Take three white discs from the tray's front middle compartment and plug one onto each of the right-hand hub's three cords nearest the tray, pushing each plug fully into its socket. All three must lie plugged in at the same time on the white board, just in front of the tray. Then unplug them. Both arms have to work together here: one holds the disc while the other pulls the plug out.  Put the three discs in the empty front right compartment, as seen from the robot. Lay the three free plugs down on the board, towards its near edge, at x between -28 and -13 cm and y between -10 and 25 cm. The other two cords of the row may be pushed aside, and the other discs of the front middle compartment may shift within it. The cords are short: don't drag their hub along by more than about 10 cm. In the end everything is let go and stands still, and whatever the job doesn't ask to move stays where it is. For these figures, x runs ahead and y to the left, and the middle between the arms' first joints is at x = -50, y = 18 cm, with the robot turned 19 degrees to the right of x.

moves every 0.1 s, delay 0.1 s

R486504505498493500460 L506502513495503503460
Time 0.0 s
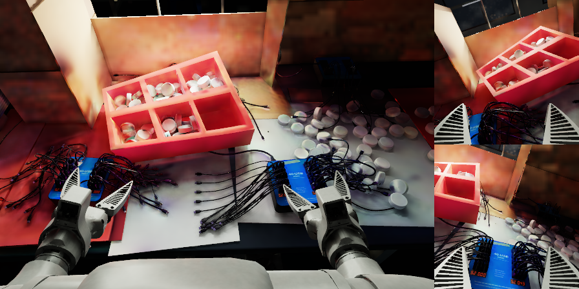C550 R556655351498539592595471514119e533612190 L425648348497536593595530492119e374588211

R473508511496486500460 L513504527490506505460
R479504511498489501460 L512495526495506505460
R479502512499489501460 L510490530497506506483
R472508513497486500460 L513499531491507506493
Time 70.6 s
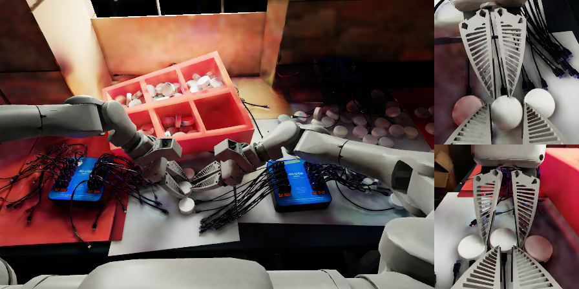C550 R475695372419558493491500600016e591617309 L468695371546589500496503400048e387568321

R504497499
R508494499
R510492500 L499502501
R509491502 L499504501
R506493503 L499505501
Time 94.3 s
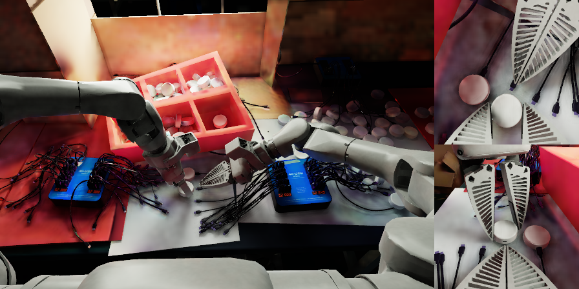C550 R482695372419557489487500599000e591616309 L469695370517598512551502414047e400561330

hold
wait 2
R500503500500500500522
R498504501500500500522
R498503501501500500515
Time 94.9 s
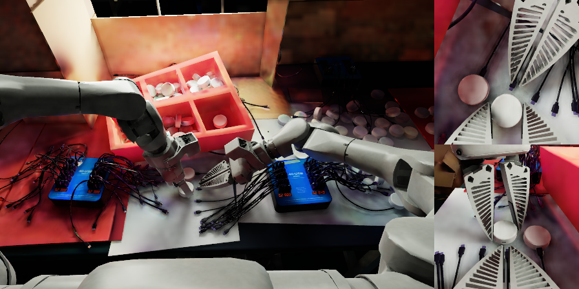C550 R482696372419557489487500599013e590616310 L469695370517598512551502414047e401561330

R497503500
R497504500
R498503499
R499502499
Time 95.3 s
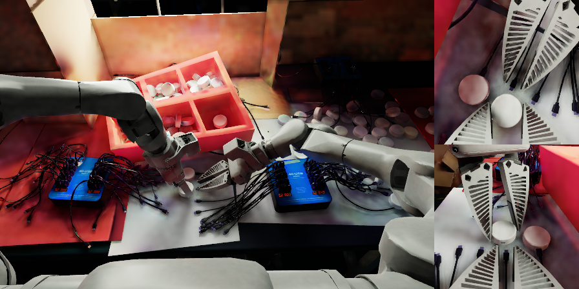C550 R481696373419557490487500599021e590617310 L469695370517598512551502414047e401561330

hold
R500502499
R500502499
R500502499
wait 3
R500502500
R499504500
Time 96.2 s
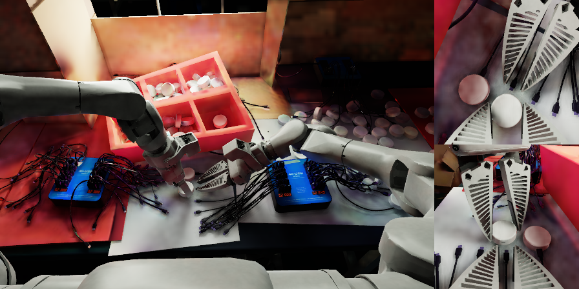C550 R481697373419557490487499599021e589617310 L469695370517598512551502414047e401561330

R499505500
R498505499
R499504499
R500503499500500499500
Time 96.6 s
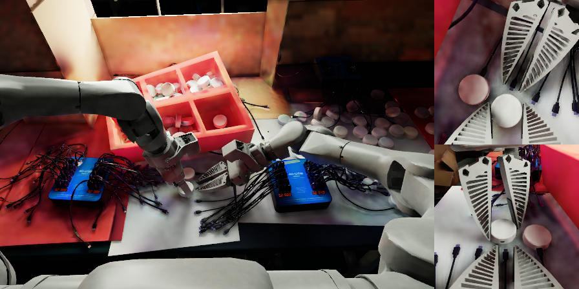C550 R480698373419557490487499599021e589618310 L469695370517598512551502414047e401561330

R500503499
R500502499
R501502500
R501502500
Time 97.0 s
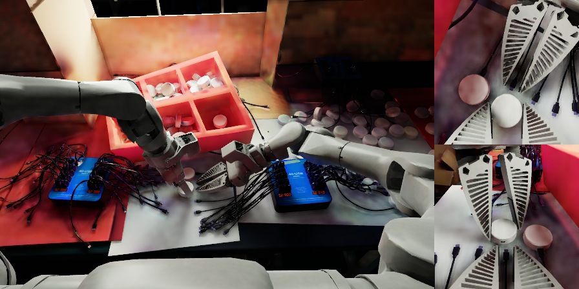C550 R480699373419557490487499599021e588618310 L469695370517598512551502414047e401561330

R501502500499501499492
R501501500500500500492
R501501500500500500489
R501500500500500500491
R500500500500500500493
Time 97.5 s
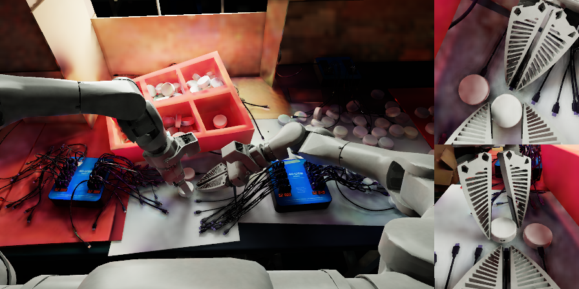C550 R480699373419558490487499599008e589618310 L469695370517598512551502414047e401561330

R500500500500500500495
R500500500500500500495
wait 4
R502495500
R504490500
R503492501
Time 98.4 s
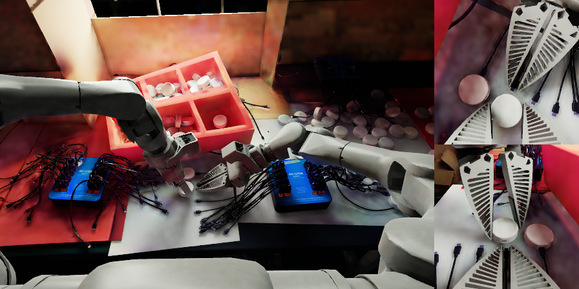C550 R480698372419558490487499599008e589618310 L469695370517598512551502414047e401561330

R501495502
R500497502
R500497502
R499497502
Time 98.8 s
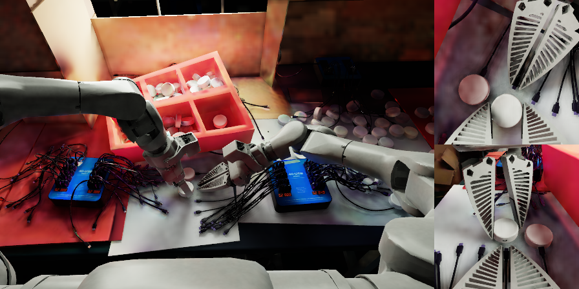C550 R481698372419558490487499599008e590617309 L469695370517598512551502414047e401561330

R500498502
R500498501
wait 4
R502496496500499499493 L501485501500499500490
R505492492500497499493 L502470502501498499490
R505495493 L502475504
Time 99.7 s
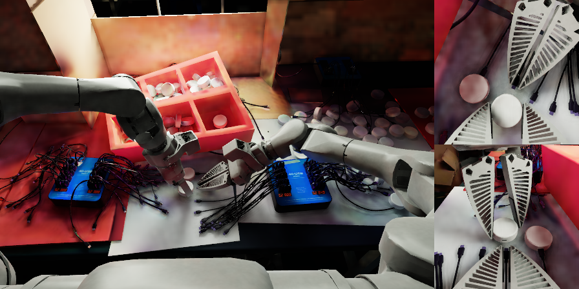C550 R481696371419558489486499599008e591616309 L470691370517598512552502415047e400560329

R505498493500498499493 L503476506502495499490
R506498490500497499493 L507470508502492498490
R507499489501497498493 L508465512504491497490
R505501493 L504478508503494499490
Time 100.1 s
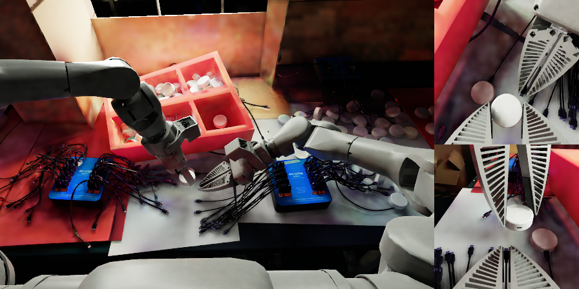C550 R483693368420559486483500599008e593615309 L472680372518597516559503419047e398554327

R506502492500497499493 L506478511503494498490
R509503488500496498493 L510472513503491497490
R510502486501496498493 L512466517504489497490
R506501491501497499493 L507478512503494498490
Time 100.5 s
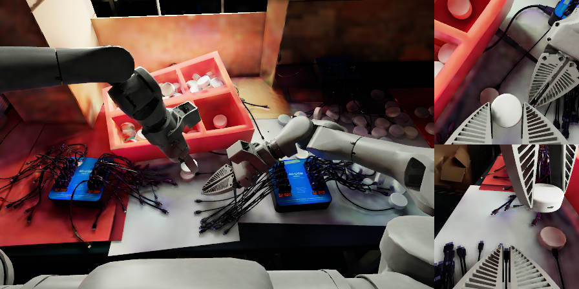C550 R485693365422560484479500598008e594613308 L474670376518596521568504427047e398550325

R506502490501497499493 L509482518504494498490e502498500
R507502487501496499493 L512481524504490498490
R509502485501495498493 L515481528504489497490
R505501491501497499493 L510488518503494498490
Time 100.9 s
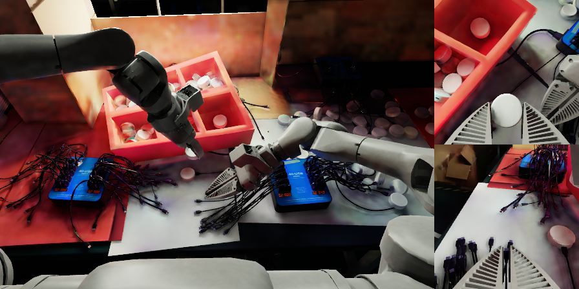C550 R488693360423561481475500597008e596612307 L478661383517594528577505436047e399547325

R505500491500497499493 L510492521503494498490
R507501487500496499493 L512493529503491497490
R509502485501496499493e505501493 L515492534503489497490
R506502490501497499493 L511496521502493498490
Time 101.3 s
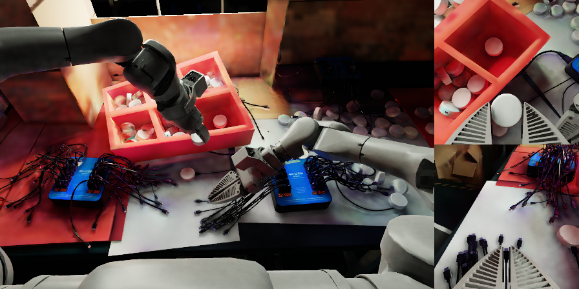C550 R491693357425562478471500596008e598611306 L482658394517593534584505445047e403547327

R506503487500497499493 L511499521502495498490
R507503485500496499493 L512501529502493498490
R509503484500496498493 L515501534503491498490
R506503489501497499493 L511501520502494498490
